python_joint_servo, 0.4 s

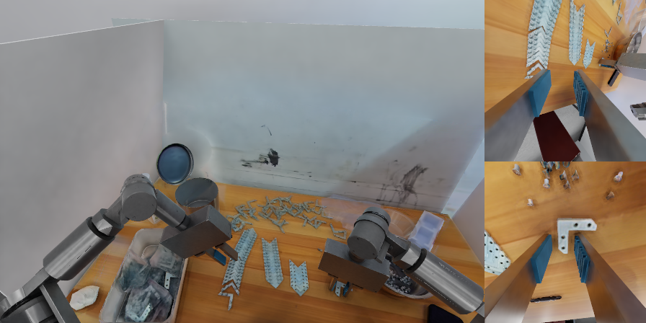R joints 141 -78 36 79 46 -103 -105, 368 -281 15, 0 0 -100, -44 -90 0, 28. L joints -125 -95 135 -91 -44 89 -58, 390 33 134, 0 -57 -82, 0 -82 57, 28. Torso joints 111. Base. Camera 53 0 691, 81 -1 -59, 0 -100 1
right.servo_j([2.460, -1.370, 0.628, 1.373, 0.802, -1.799, -1.828])
right.gripper.move(0.028)
left.servo_j([-2.185, -1.658, 2.358, -1.595, -0.768, 1.560, -1.017])
left.gripper.move(0.028)
torso.move(0.111)
base.move(0.000, 0.000, 0.000)

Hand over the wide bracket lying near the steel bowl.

right.servo_j([2.452, -1.369, 0.626, 1.376, 0.793, -1.791, -1.829])
right.gripper.move(0.000)
left.gripper.move(0.027)
